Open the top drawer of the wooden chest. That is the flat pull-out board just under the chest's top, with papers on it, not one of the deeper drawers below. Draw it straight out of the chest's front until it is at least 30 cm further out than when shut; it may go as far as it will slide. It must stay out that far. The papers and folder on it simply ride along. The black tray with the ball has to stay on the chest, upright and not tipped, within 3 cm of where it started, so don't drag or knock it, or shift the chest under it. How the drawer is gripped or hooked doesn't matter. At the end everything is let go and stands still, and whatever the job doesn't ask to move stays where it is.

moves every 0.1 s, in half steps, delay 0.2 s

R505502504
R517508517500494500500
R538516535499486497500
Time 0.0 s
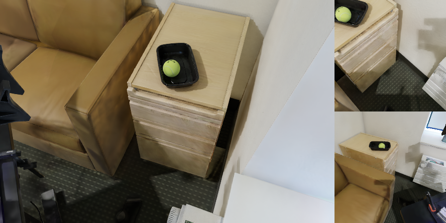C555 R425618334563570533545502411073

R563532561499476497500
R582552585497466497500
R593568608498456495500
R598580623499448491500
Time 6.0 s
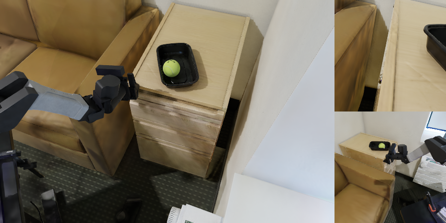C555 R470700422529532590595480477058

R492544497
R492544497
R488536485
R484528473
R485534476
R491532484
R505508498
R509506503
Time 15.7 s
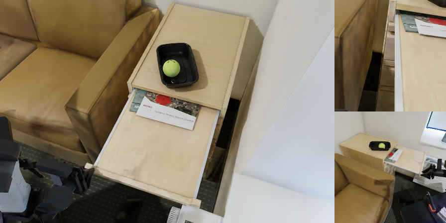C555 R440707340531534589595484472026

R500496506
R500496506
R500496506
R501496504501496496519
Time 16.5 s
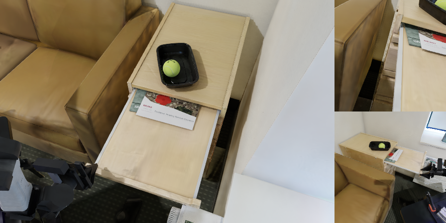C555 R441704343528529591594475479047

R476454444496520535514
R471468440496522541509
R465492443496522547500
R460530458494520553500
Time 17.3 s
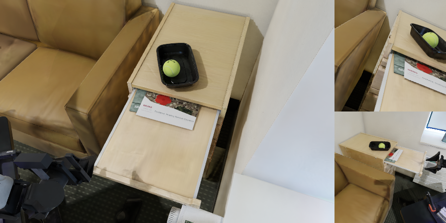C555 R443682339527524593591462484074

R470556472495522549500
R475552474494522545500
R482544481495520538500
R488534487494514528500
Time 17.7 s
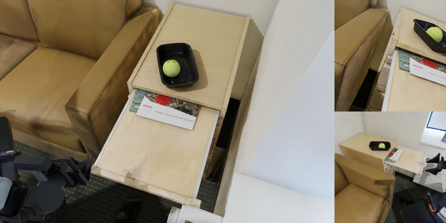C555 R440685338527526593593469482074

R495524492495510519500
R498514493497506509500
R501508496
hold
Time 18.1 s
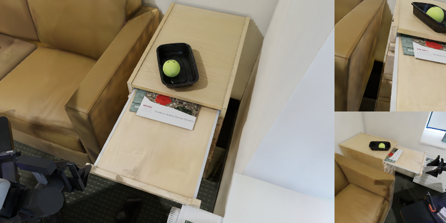C555 R437689336529532590595481476074

hold
hold
hold
hold
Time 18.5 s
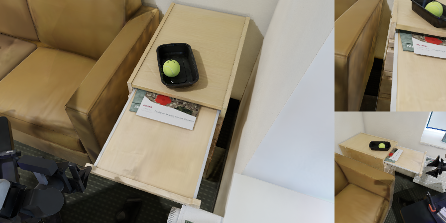C555 R437690335529533590595483475074

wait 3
R502496501
R502496501
hold
hold
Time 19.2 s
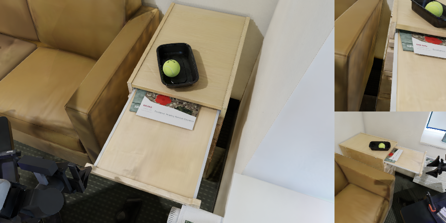C555 R438690335530533590595482475074

hold
hold
hold
hold
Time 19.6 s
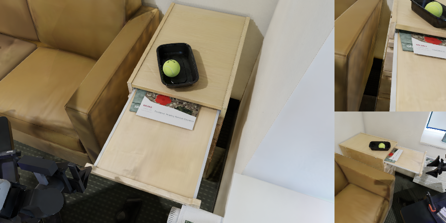C555 R438690335530533590595482475074

done
